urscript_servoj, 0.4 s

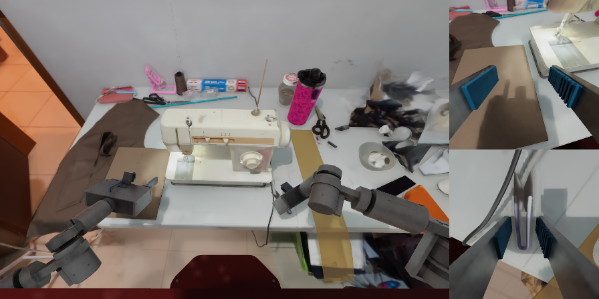R joints 136 -75 16 86 42 -80 -144, 348 -210 14, 15 9 -98, 50 -87 0, 33. L joints -73 -66 140 -124 37 58 -52, 396 268 109, 77 -17 -61, -21 -98 1, 69. Torso joints 203. Base. Camera 59 1 732, 59 0 -81, 0 -100 0
servoj([2.3715, -1.3013, 0.2764, 1.5011, 0.7320, -1.3982, -2.5207]) # right
rq_move(140) # right
servoj([-1.2801, -1.1457, 2.4490, -2.1709, 0.6390, 1.0152, -0.9140]) # left
rq_move(16) # left
set_torso([0.203])
set_base([0.000, 0.000, 0.0000])

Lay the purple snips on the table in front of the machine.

servoj([2.3714, -1.3025, 0.2766, 1.5002, 0.7314, -1.3972, -2.5207]) # right
rq_move(197) # right
rq_move(12) # left
